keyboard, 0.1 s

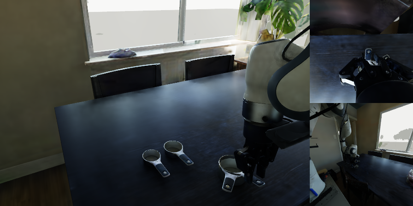R 266 421 405, 5 99 -15, -90 -3 -43, 43. Camera 486, 0 45 89, 100 0 0

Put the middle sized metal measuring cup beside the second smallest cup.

-
